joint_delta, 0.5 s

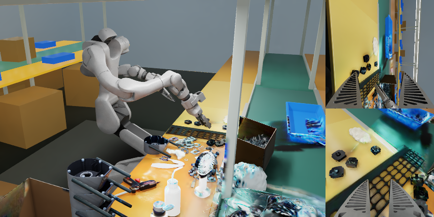R joints -28 -30 -63 -95 68 -64 -12, 610 56 72, 42 42 -81, 76 -65 6, 56. L joints 153 -18 -14 -163 -97 21 25, 362 263 192, 93 1 -38, 38 -1 93, 119. Camera 955 -1670 813, -32 88 -34, 94 34 0

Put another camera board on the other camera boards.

R458276501440413661682504
